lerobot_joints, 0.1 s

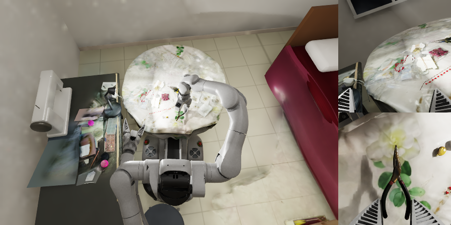R joints 34 -15 -137 -86 28 13 58, 510 -57 44, 0 0 -100, 46 89 0, 45. L joints 155 -18 -4 -168 28 18 -27, 364 263 122, 94 1 -35, -11 -94 -31, 119. Camera -163 20 1300, 46 1 -89, 3 -100 0
{"right_j1.pos": 34.2, "right_j2.pos": -15.4, "right_j3.pos": -137.3, "right_j4.pos": -85.6, "right_j5.pos": 28.1, "right_j6.pos": 12.6, "right_j7.pos": 57.6, "right_grip.pos": 37, "left_j1.pos": 154.6, "left_j2.pos": -17.6, "left_j3.pos": -4.1, "left_j4.pos": -167.6, "left_j5.pos": 27.6, "left_j6.pos": 18.0, "left_j7.pos": -26.6, "left_grip.pos": 99}

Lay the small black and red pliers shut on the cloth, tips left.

{"right_j1.pos": 34.4, "right_j2.pos": -15.4, "right_j3.pos": -137.3, "right_j4.pos": -85.9, "right_j5.pos": 33.6, "right_j6.pos": 4.0, "right_j7.pos": 58.4, "right_grip.pos": 33, "left_j1.pos": 154.6, "left_j2.pos": -17.6, "left_j3.pos": -4.1, "left_j4.pos": -167.6, "left_j5.pos": 27.6, "left_j6.pos": 18.0, "left_j7.pos": -26.6, "left_grip.pos": 99}
